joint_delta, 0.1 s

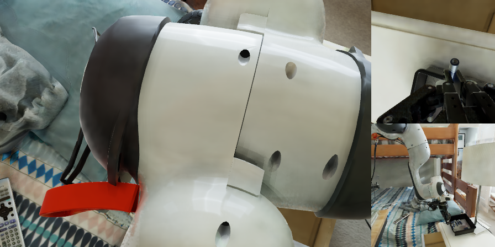R joints 6 42 0 -117 -56 163 53, 574 73 234, 18 -22 -96, -11 97 -24, 10. Camera 135 13 1123, 38 15 -91, 36 -93 0

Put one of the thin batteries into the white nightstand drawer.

R545458456422435516579491
